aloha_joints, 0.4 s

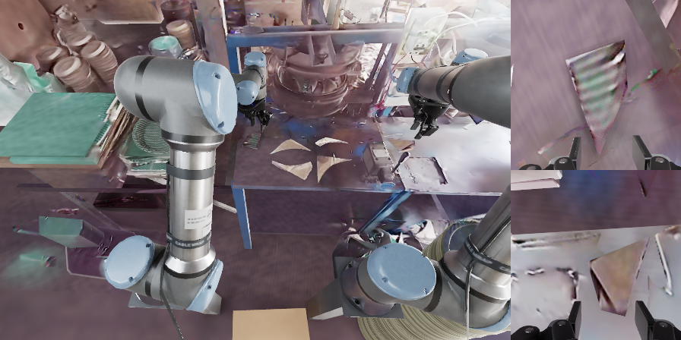R joints -106 -117 -94 -60 90 257, 564 -615 72, -1 0 -100, 100 -6 -1, 52. L joints -102 -126 -86 -58 90 198, 639 34 34, 0 -1 -100, 51 86 0, 49. Camera -130 -6 760, 58 5 -81, 4 -100 -3
[-1.779, -2.199, -1.498, -1.014, 1.566, 3.459, 0.56, -1.858, -2.041, -1.638, -1.041, 1.569, 4.485, 0.59]

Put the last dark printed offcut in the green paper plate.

[-1.784, -2.207, -1.504, -1.003, 1.565, 3.454, 0.56, -1.858, -2.041, -1.638, -1.041, 1.569, 4.485, 0.60]
